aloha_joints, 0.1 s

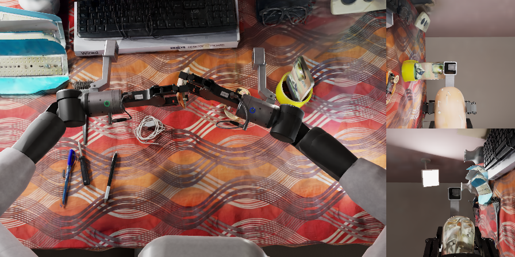R joints 37 42 -66 -87 135 21 17, 475 35 187, 40 92 0, 0 0 -100, 51. L joints -51 48 78 -75 -128 49 -39, 443 44 187, 11 -99 0, 0 0 100, 51. Camera 126 23 1100, 25 0 -97, -2 -100 0
[-0.883, 0.839, 1.358, -1.303, -2.241, 0.849, -0.675, 0.73, 0.638, 0.735, -1.145, -1.513, 2.364, 0.374, 0.298, 0.72]

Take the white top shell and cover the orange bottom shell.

[-0.883, 0.839, 1.358, -1.303, -2.241, 0.849, -0.675, 0.14, 0.638, 0.735, -1.145, -1.513, 2.364, 0.374, 0.298, 0.23]
